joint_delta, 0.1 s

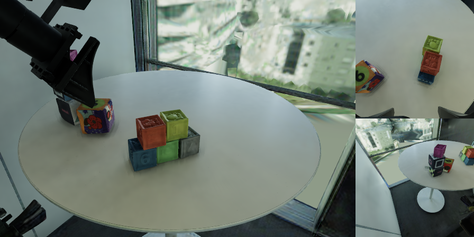R joints -2 86 83 -43 7 8, 385 -32 192, 69 -15 -71, -23 -97 -1, 73. Camera 149 -409 374, 73 48 -49, 56 -83 2

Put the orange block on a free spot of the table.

R480628565532603615500
